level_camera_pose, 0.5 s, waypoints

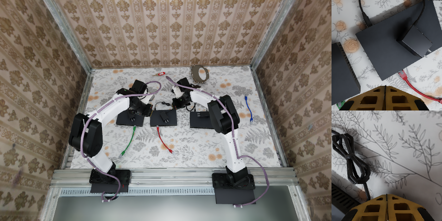R 31 961 586, -43 89 17, 84 32 45, 0. L -118 862 484, 32 93 15, 89 -24 -39, 0. Camera 975, -2 86 50, 100 3 0
R508740397457589517584532545000 L470716371532593515589476461000

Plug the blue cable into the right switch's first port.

R510739394462590520587528540000 L470716371533593515588475461000
